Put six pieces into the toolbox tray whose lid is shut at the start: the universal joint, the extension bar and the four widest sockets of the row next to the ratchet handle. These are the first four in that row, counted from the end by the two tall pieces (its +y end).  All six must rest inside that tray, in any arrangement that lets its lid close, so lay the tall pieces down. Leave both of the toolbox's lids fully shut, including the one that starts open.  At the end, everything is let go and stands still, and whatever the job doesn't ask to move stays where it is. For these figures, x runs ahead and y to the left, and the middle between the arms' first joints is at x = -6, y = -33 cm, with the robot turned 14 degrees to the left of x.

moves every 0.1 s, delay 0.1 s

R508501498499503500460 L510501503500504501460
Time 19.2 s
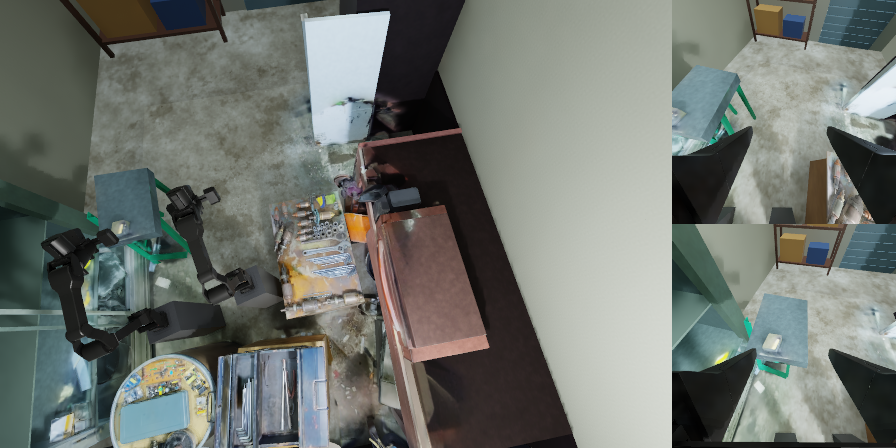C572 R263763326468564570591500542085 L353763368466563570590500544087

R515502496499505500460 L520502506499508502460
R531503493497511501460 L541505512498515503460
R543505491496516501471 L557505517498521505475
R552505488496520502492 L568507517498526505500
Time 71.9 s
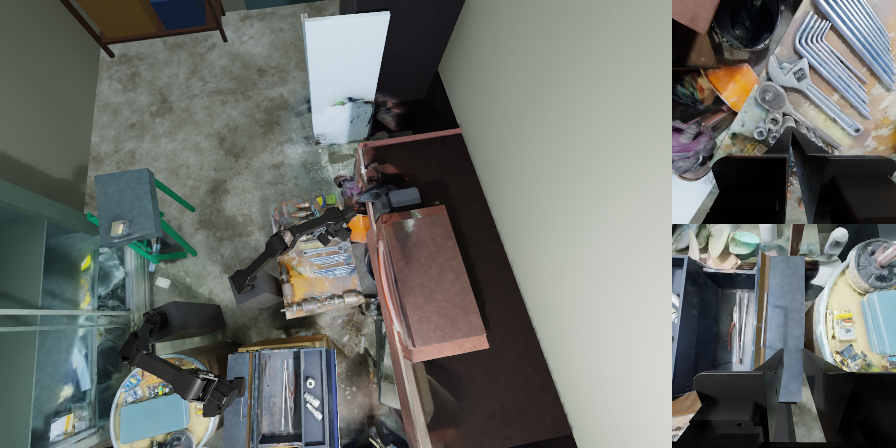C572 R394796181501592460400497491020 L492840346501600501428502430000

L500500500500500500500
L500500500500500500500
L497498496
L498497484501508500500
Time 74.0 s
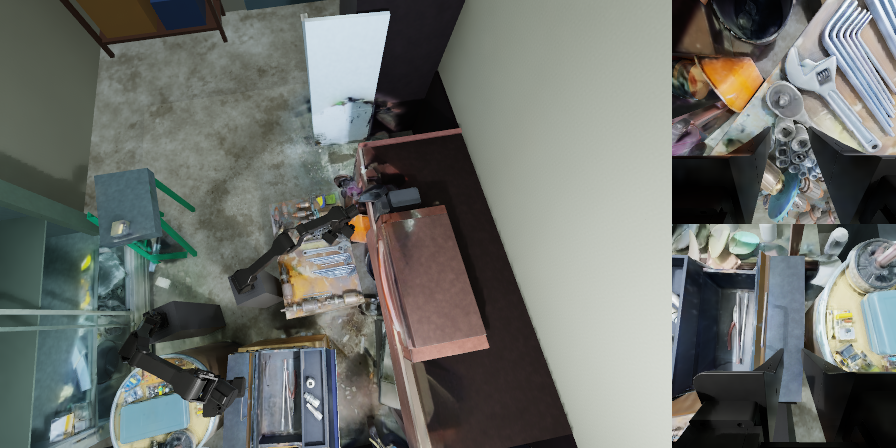C572 R394796181501592460400497491020 L497851354500600500440500420042

L501501502
hold
hold
hold
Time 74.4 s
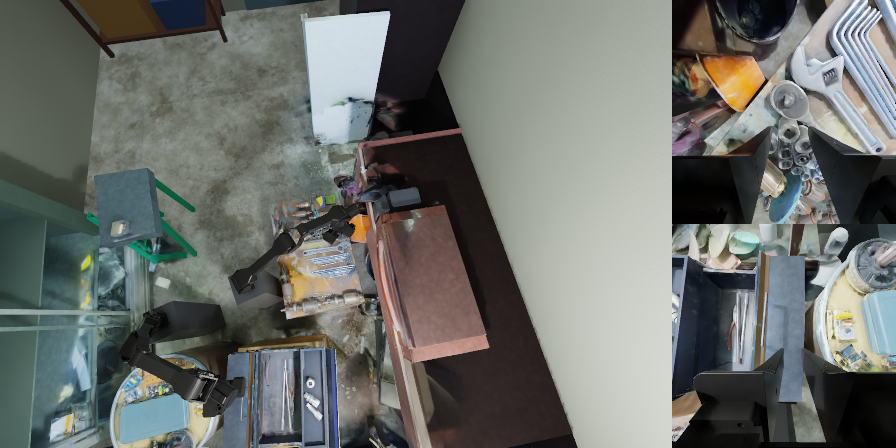C572 R394796181501592460400497491020 L497851355500600500441500419042

hold
L499510500499503501496
L497520501499506502500
L498521500499505501500
L499517501
L499511501
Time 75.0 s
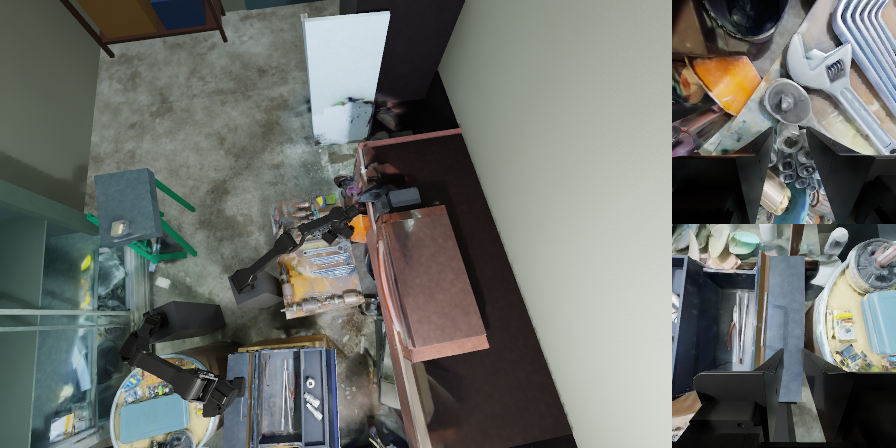C572 R394796181501592460400497491020 L496858355499600499437498423037

L499507501
L496503502
L494502504
L494501504
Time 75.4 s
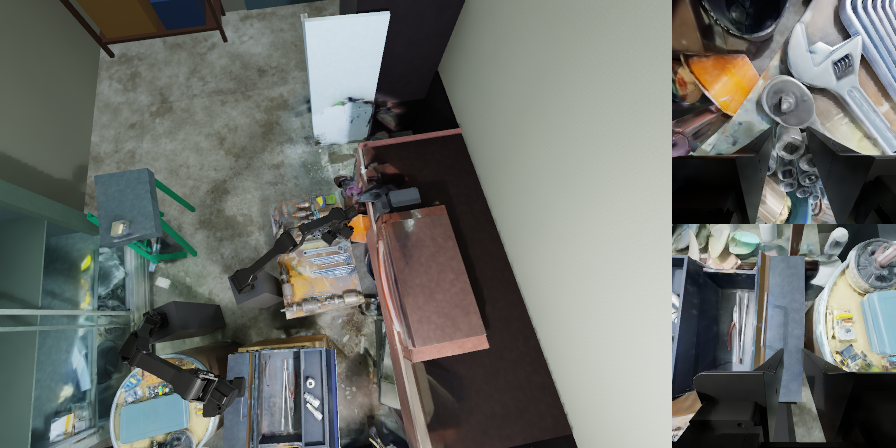C572 R394796181501592460400497491020 L495861356499600499437498422037

L496499504
L498499502
hold
hold
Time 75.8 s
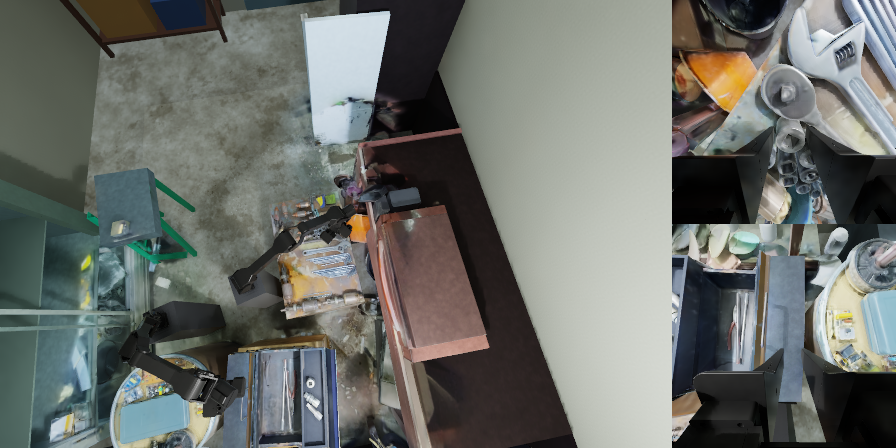C572 R394796181501592460400497491020 L494860357499600498437498422037

hold
hold
L501500501500500500463
L501500501500500500463
L501500501500500500474
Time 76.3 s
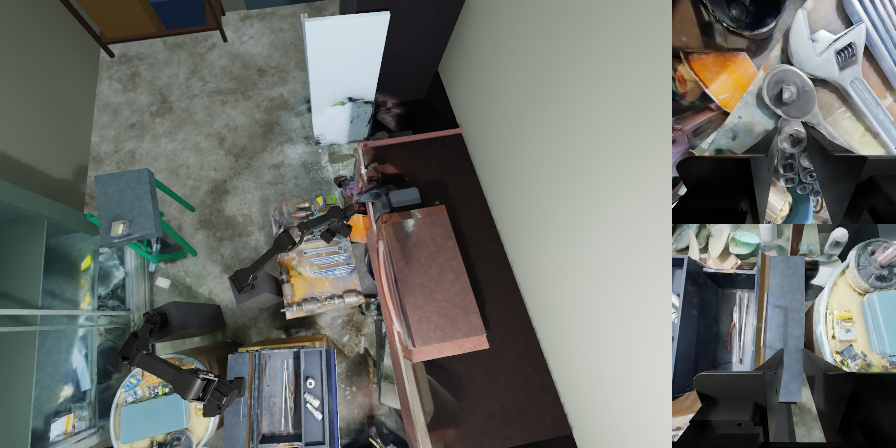C572 R394796181501592460400497491020 L494860357499600499437498422026

L501500501500500500476
L500494501500500500476
L500488500500500500476
L500476501501500499490
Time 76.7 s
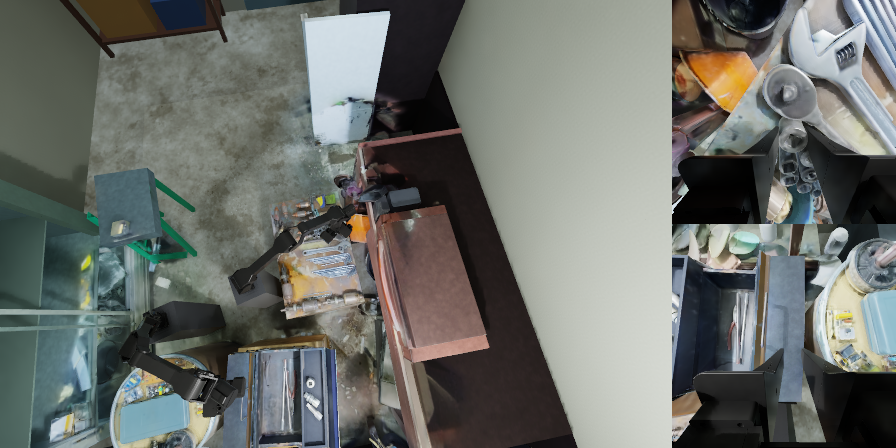C572 R394796181501592460400497491020 L494860358499600498437498422025

L501466501502500498490
L499464492502503498490
L497465481501507498490
L493472461501516499490
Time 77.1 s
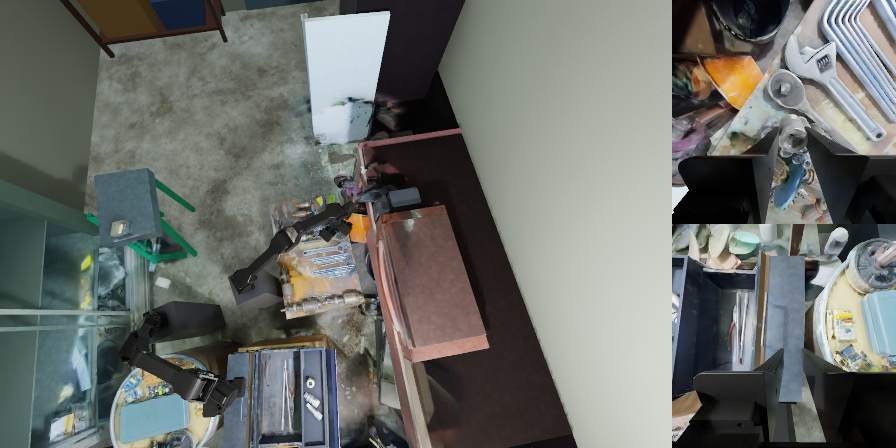C572 R394796181501592460400497491020 L493845355501600500434501425025

L491476446501523499490
L489480435501528499490
L488481433501529500490
L488481433501531500490
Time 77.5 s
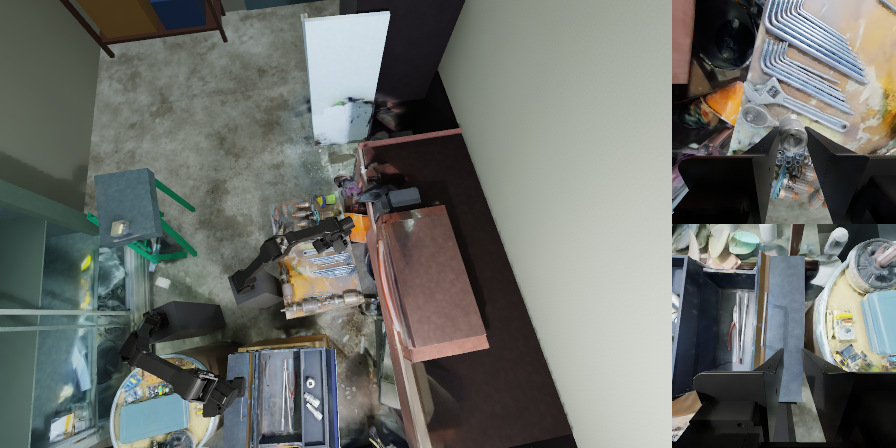C572 R394796181501592460400497491020 L489836331502600500412502453025

L488481433502532499490
L488481432502534499490
L488481432501534499490
L487481433501535500490
